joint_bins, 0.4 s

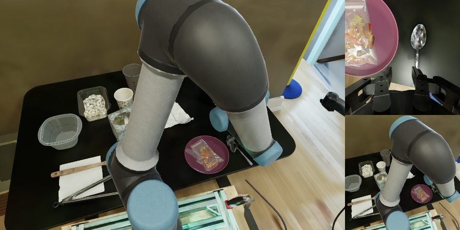R joints -254 -70 132 -152 -90 -93, 250 -375 82, 0 0 -100, 33 -94 0, 36. Camera -201 0 866, 64 -15 -75, -23 -97 0

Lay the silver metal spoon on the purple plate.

125 134 115 135 128 129 105
